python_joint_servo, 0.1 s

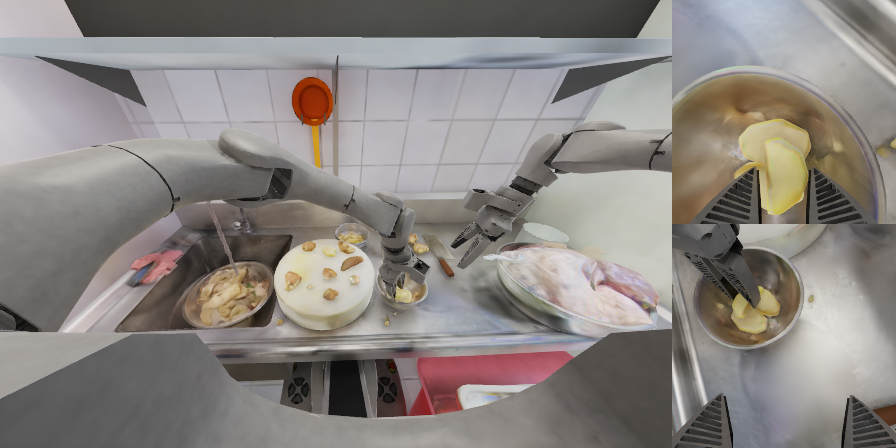R joints 34 -80 -127 -96 30 -29 73, 225 -376 196, 3 31 -95, 94 -32 -8, 98. L joints -7 -2 115 -85 -28 35 -42, 196 -189 51, 12 -21 -97, -70 68 -23, 40. Base. Camera -233 24 618, 84 0 -55, 0 -100 -1
right.servo_j([0.601, -1.391, -2.223, -1.673, 0.526, -0.499, 1.272])
right.gripper.move(0.098)
left.servo_j([-0.121, -0.041, 2.014, -1.491, -0.490, 0.610, -0.732])
left.gripper.move(0.040)
base.move(0.000, 0.000, 0.000)

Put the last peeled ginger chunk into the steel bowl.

right.gripper.move(0.099)
left.servo_j([-0.130, -0.034, 2.012, -1.508, -0.488, 0.609, -0.730])
left.gripper.move(0.041)
